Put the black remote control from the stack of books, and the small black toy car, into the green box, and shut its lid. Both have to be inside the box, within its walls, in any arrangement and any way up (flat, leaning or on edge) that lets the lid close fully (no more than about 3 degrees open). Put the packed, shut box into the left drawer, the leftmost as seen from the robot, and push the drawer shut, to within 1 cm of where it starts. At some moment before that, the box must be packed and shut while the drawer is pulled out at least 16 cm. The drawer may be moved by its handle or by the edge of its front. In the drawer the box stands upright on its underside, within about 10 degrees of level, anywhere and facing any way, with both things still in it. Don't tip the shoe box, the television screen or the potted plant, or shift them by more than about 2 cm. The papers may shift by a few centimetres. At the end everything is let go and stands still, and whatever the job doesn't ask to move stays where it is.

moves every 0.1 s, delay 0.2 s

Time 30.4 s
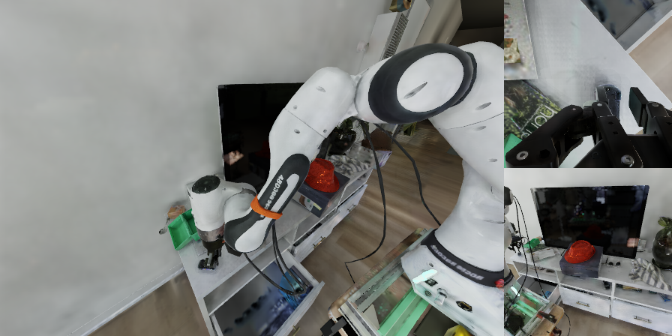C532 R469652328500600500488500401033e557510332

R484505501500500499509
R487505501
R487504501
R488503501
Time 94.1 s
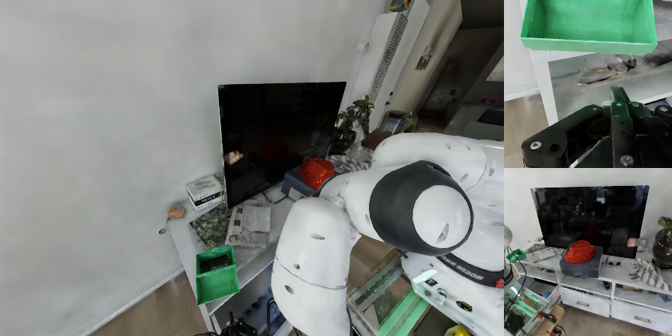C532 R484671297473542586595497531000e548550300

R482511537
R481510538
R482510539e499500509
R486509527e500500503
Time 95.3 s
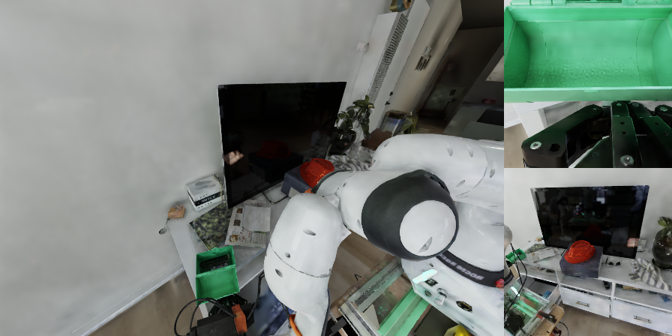C532 R478672314474538589596502528000e548550302

R508476487494500496500
R508474489492500496500
R507473491490501496500
R507475494483503497500
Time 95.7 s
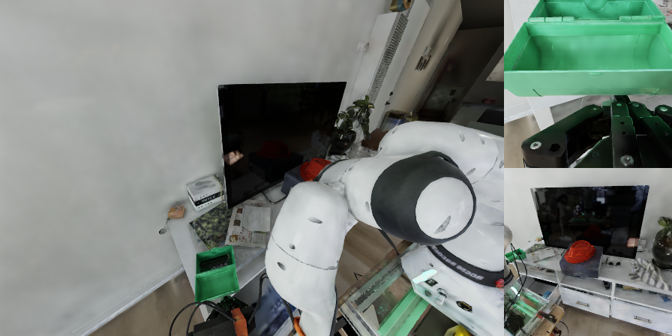C532 R478666309474542587596502528000e547543303

R506477496478504498500
R506478499474506499500
R507478500473507500500e513447541
R508478500473507500500e516450541
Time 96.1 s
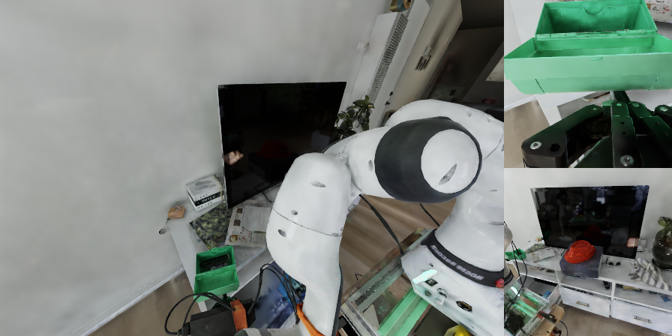C532 R478659306476555580597505525000e548533310

R508478499474508500500
R508478499474508500500
R506478499474509499500
R505478501474509499500
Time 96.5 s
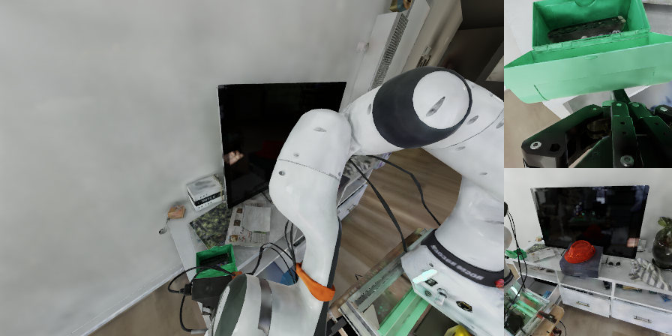C532 R479654306482574565598511516000e551521323

R503478502474509498500
R501479503474508498500
R499479504474507498500
R496480505474507499500
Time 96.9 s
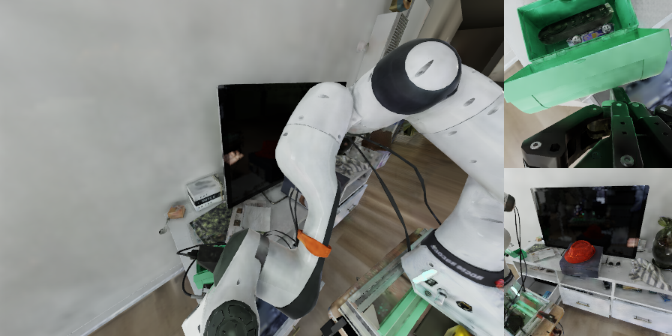C532 R480648307488588546599513501000e558513335

R495480505473506499500
R492481507478510503500
R489482510482514506500
R487484511485517508500
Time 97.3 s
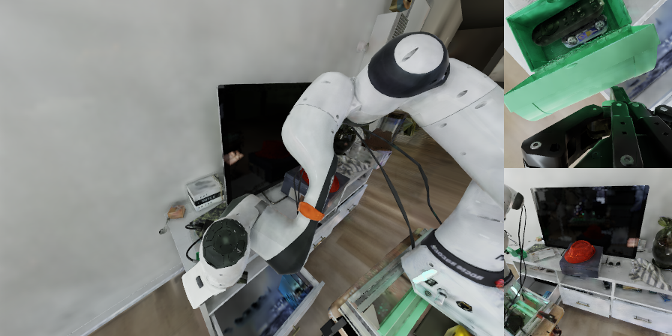C532 R479643310492597523599512488000e565510347

R487484511487520509500
R486485512487522509500
R485486515487523509500
R486488517487523508500e511492508
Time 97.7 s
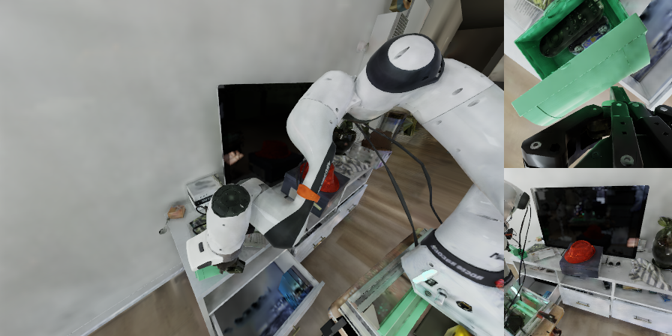C532 R477640314487599511594515469000e570510354

R487490519487523508500e511494508
R488493521487523508500
R489495523487523508500
R490499524487523507500
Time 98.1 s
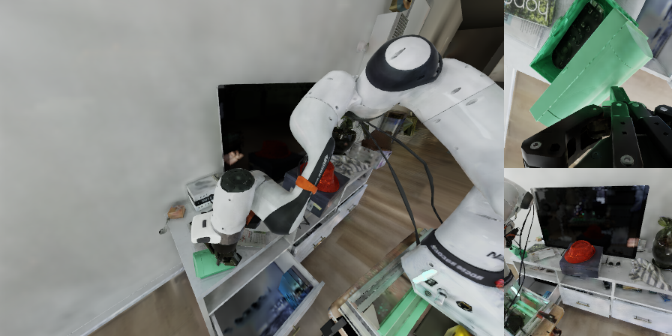C532 R474638319481598502583517447000e574509359

R490503524486524506500
R490507521486523506500
R489509518485522505500
R489512515485519505500
